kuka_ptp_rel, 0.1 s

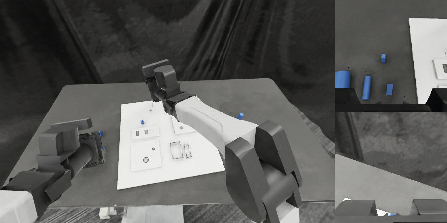R joints 25 137 111 4 1 0, 608 29 102, 85 38 -37, 41 -91 0, 12. L joints -5 84 44 -6 -8 -9, 359 234 57, 71 7 -70, 11 -99 1, 37. Camera 157 -11 544, 61 -2 -79, -6 -100 -2

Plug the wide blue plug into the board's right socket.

R: PTP_REL {A1 -0.05, A2 -0.12, A3 -0.26, A4 0.31, A5 0.07, A6 -0.07}
R: GRIP(0.0)
L: GRIP(36.7)
